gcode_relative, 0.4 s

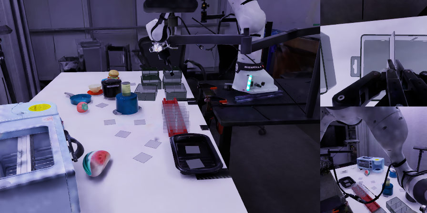R 349 -348 73, -38 4 -92, 9 100 1, 7. Camera 500 1313 534, -4 -92 -38, -100 5 0

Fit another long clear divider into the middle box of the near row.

G91 G1 X0.4 Y0.1 Z0.4 A0.0 B0.0 C0.0 S0.1
